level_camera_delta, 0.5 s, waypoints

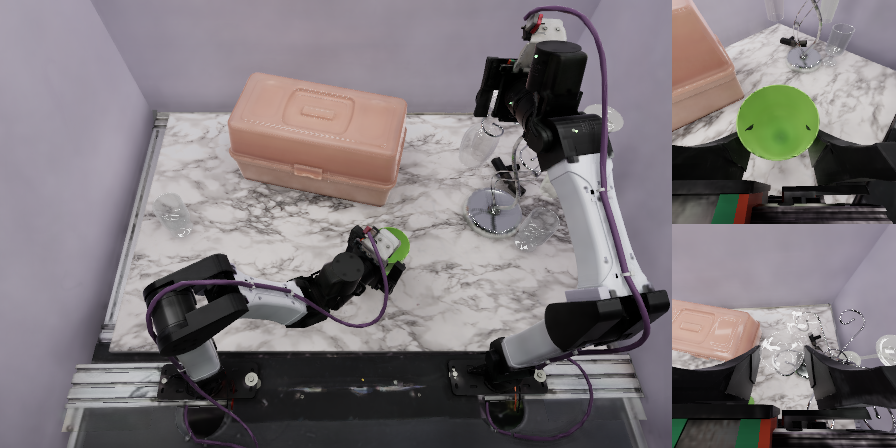R 313 560 600, 3 37 93, 100 0 -3, 66. L 126 833 406, 69 20 70, 71 1 -70, 77. Camera 955, 1 87 50, 100 -2 0

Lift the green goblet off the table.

R497516478498498500459 L500499500501499500459
